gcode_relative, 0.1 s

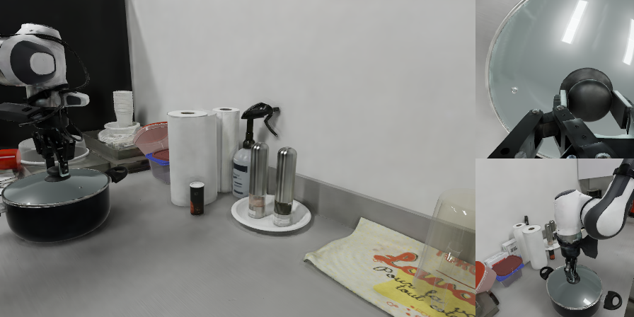R 478 282 151, -3 0 -100, -31 95 1, 47. Camera 248 -587 441, 68 67 -30, 71 -71 3

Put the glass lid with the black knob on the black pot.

G91 G1 X0.2 Y0.4 Z0.2 A0.0 B0.0 C0.0 S7.1
